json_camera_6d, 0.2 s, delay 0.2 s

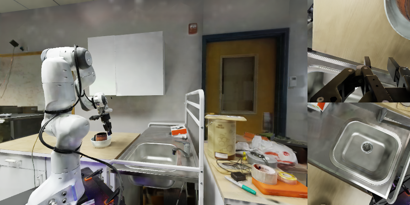R -367 259 1021, 27 96 -2, -7 4 100, 34. Camera 428, -1 -100 -4
{"arm": {"position": [-0.367, 0.259, 1.021], "rotation": [-0.960, 0.268, -0.076, -0.067, 0.042, 0.997], "gripper": 0.034}}

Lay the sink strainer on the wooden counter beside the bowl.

{"arm": {"position": [-0.311, 0.279, 0.997], "rotation": [-0.952, 0.248, -0.178, -0.177, 0.026, 0.984], "gripper": 0.034}}
